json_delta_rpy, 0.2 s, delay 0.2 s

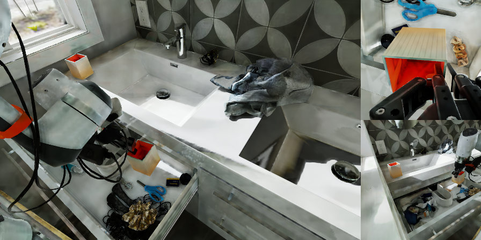R 376 -144 -84, 27 -27 -93, 2 96 -27, 7. Camera 111 -489 444, 62 35 -71, 44 -89 -5

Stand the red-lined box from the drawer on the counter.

{"arm": {"position": {"x": 0.4, "y": 0.0, "z": -0.3}, "grip": 0.09}}
